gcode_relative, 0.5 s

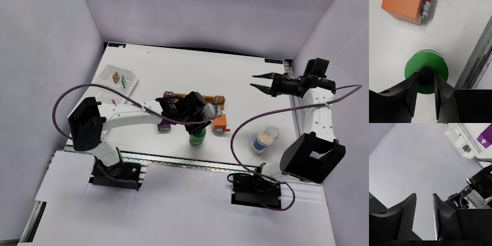R 316 -217 315, 45 80 -39, -70 5 -71, 23. L 186 -33 130, 24 -58 -78, -92 -39 1, 24. Camera -198 5 891, 47 3 -88, 11 -99 2

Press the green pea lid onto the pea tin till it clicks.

T1 G91 G1 X0.0 Y0.0 Z0.0 A0.0 B0.0 C0.0 S23.8
T2 G91 G1 X-0.5 Y1.6 Z-16.0 A0.0 B0.0 C0.0 S0.0
